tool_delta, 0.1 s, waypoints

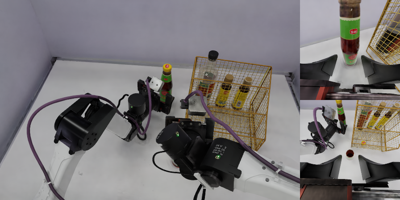R 99 577 351, 7 47 88, 100 -1 -7, 59. L 49 719 636, 57 1 82, 82 0 -57, 83. Camera 777, 0 77 64, 100 0 0

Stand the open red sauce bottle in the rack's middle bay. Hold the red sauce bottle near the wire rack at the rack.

R494497518500499499501 L495499512500498500501
